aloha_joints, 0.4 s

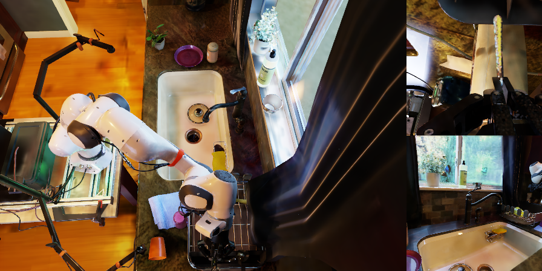R joints -20 30 -17 -83 -38 126 76, 578 -531 272, -8 -67 -73, 100 -5 -6, 7. Camera 522 -549 1284, 3 45 -89, 100 -3 2
[-0.352, 0.516, -0.295, -1.454, -0.657, 2.207, 1.324, 0.08]

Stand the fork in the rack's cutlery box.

[-0.346, 0.571, -0.313, -1.514, -0.687, 2.301, 1.410, 0.00]
